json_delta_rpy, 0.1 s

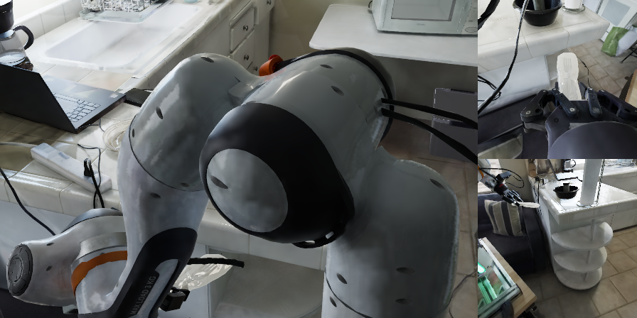R 385 210 312, 46 -57 -68, -77 -64 2, 55. Camera -293 185 1037, 83 -12 -55, -15 -99 0

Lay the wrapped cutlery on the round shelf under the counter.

{"arm": {"position": {"x": -3.1, "y": -4.7, "z": -13.0}, "rotation": {"roll": -0.1, "pitch": -0.1, "yaw": 0.8}, "grip": 0.17}}
